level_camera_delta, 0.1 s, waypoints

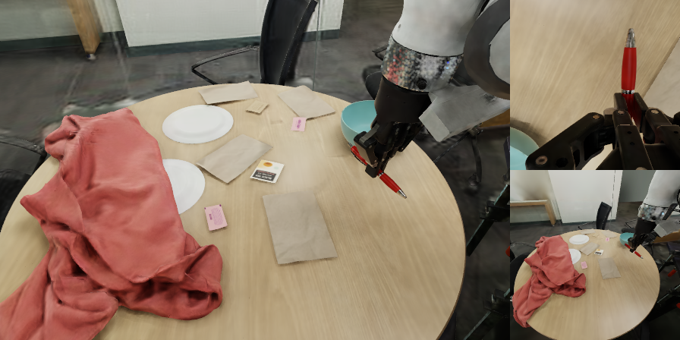R 198 368 426, -5 100 4, -86 -2 -51, 12. Camera 492, -1 65 76, 100 2 0

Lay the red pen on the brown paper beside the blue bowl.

R498513462499503498489
